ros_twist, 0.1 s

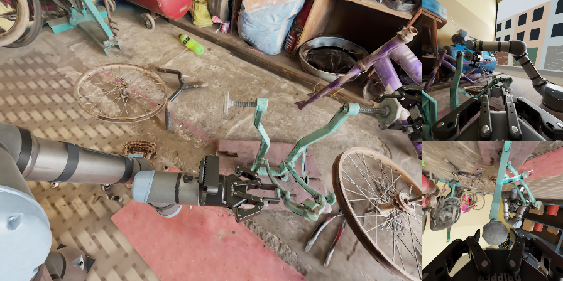R 595 -285 404, -26 97 1, -95 -26 -19, 76. L 348 -78 303, 27 -96 0, -96 -27 8, 31. Camera 152 4 751, 54 19 -82, 33 -94 -1

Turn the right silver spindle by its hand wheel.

right_twist: {linear: {x: 0.000, y: 0.000, z: 0.000}, angular: {x: 0.00, y: 0.00, z: 0.00}}
right_gripper: {position: 0.076}
left_twist: {linear: {x: 0.000, y: 0.000, z: 0.000}, angular: {x: -0.46, y: 1.68, z: 0.00}}
left_gripper: {position: 0.010}
